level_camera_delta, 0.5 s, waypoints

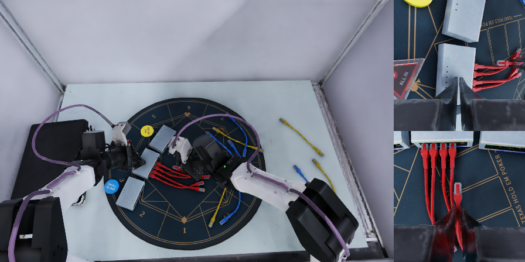R -29 794 273, -70 66 26, 39 5 92, 6. L -178 792 302, 56 65 51, 82 -51 -26, 0. Camera 837, 2 88 47, 100 -2 0

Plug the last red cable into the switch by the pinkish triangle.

R475489516509501508494 L495522480488499504500
